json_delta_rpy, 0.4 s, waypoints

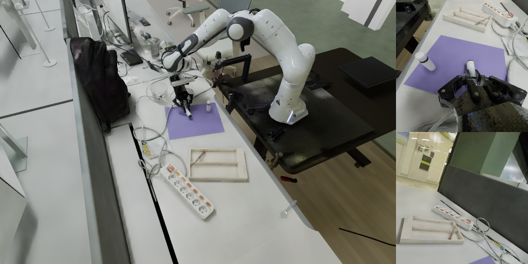R 473 -281 38, -2 72 -69, 100 4 1, 22. Camera 826 691 1018, -26 -60 -75, -92 40 0

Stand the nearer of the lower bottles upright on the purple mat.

{"arm": {"position": {"x": -1.2, "y": 15.1, "z": 19.3}, "rotation": {"roll": -21.1, "pitch": 0.3, "yaw": -0.8}, "grip": 0.00}}
